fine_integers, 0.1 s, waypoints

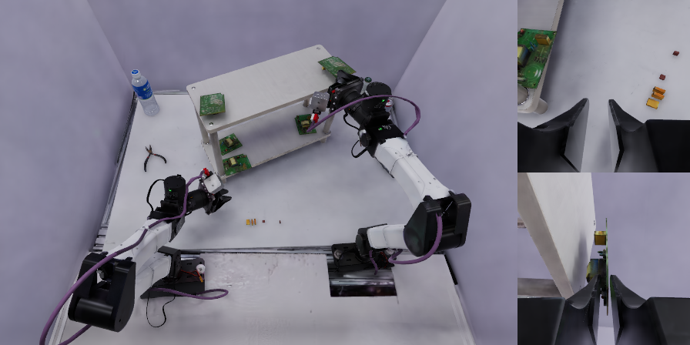R 432 -241 368, 93 37 -7, 8 -1 100, 9. L 210 119 103, 39 -87 -30, -92 -40 -4, 19. Camera -204 70 941, 50 -7 -86, -10 -99 1
43237,-24078,36755,10779,15343,14631,899,20986,11869,10278,17600,-11936,13298,1915

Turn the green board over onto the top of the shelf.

45747,-23635,37505,10337,14649,14547,0,19562,11728,9182,17407,-11792,12634,1904
